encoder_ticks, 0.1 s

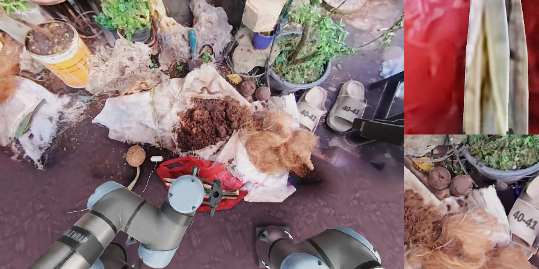R joints -72 -52 -112 -77 81 17, 370 -366 434, 50 0 -86, -2 -100 -1, 88. L joints -119 -84 -138 -47 91 75, 242 19 62, 1 1 -100, -97 25 0, 32. Camera 273 -17 735, 25 -1 -97, -2 -100 0
1224,1452,779,1170,2968,2238,88,697,1089,476,1509,3083,2902,32

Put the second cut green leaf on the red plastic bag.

1224,1452,779,1170,2968,2238,88,693,1069,461,1542,3083,2897,31
